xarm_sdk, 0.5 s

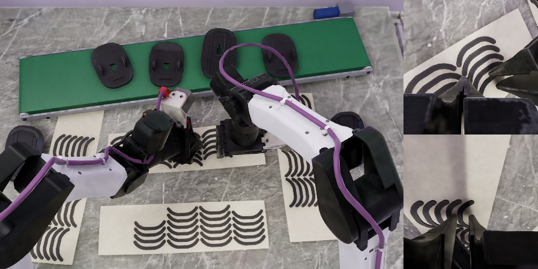R 325 -64 19, -1 -1 -100, -99 -12 1, 17. L 343 -7 20, 59 -61 -53, -43 -80 43, 0. Camera 2 -5 863, 39 -1 -92, 3 -100 2
right.set_servo_cartesian([325.4, -63.6, 19.0, 179.2, -0.4, -83.2])
right.set_gripper_position(163)
left.set_servo_cartesian([342.8, -6.9, 20.3, 141.2, -46.9, 2.2])
left.set_gripper_position(0)

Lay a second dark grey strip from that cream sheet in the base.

right.set_servo_cartesian([326.7, -65.1, 18.3, 179.5, -0.8, -83.2])
right.set_gripper_position(162)
left.set_servo_cartesian([336.1, -4.0, 4.9, 144.1, -44.5, -0.4])
